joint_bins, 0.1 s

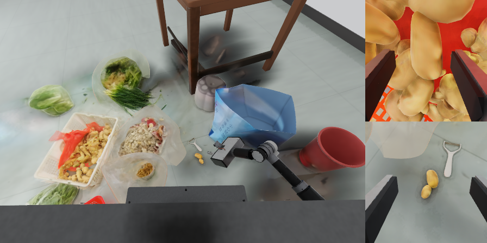R joints 104 -67 -125 -92 37 54 -19, 469 -147 286, 42 45 -79, 74 -67 1, 50. L joints -53 -65 124 -94 12 69 -42, 119 514 75, -14 30 -95, -12 -95 -28, 37. Torso joints 178. Base. Camera 145 -3 1097, 53 1 -85, -1 -100 -3

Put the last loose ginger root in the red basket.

128 128 128 128 128 128 128 154 128 128 128 128 128 128 128 116 128 128 128 128
